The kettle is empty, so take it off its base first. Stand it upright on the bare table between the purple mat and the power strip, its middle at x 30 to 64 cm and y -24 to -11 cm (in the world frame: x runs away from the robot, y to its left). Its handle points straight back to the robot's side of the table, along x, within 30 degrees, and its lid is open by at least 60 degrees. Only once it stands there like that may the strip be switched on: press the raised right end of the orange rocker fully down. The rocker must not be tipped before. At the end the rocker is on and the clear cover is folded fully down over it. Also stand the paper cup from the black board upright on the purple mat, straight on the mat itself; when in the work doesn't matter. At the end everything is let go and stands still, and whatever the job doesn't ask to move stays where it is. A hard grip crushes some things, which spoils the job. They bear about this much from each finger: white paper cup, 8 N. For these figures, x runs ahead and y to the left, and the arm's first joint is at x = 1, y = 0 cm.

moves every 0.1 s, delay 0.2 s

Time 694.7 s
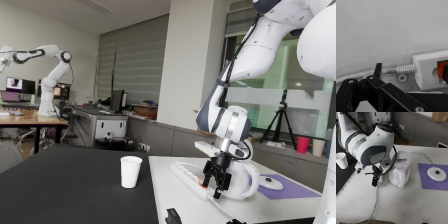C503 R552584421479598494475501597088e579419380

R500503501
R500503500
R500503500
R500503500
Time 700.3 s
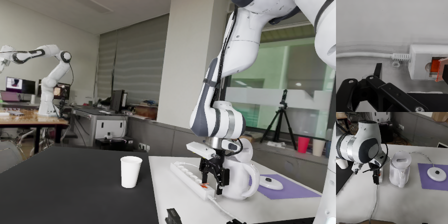C503 R554582423502600499458502591088e559417374

R501510497
R500509498
R499507499
R499505500
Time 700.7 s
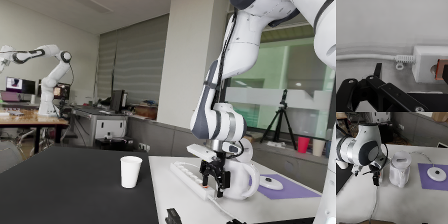C503 R554584422502600499458502591088e559418375

R499504500
R499504500
R499504500
R500504500
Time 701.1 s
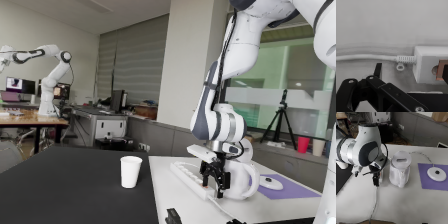C503 R554584422501600499458501591088e559418376

R500504499
R500504499
R500504499
R500504499
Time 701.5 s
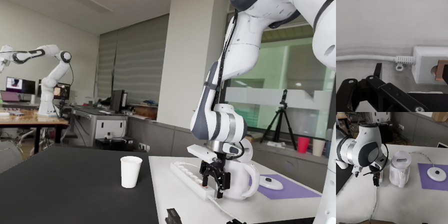C503 R554584422500600500457500591088e560418376

R500504499
R500504499
R500504499
R499488499500500501500
R498473499
R486463499499504507500
R474454499498507514500
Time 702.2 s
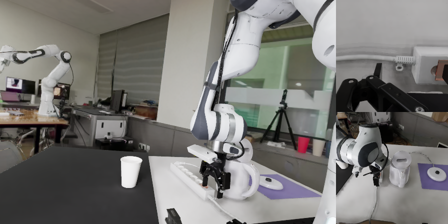C503 R554583423500600500457500590088e562417375

R465455497496510519500
R464459498496510522500
R466465498495511522500
R464471497495510522500
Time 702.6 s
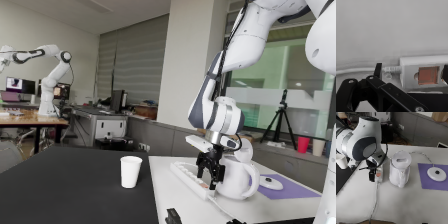C503 R544574424484599501467494594088e570413373

R462476497495510522500
R458481497495510522500
R455487498495510523500
R453491500496510523500
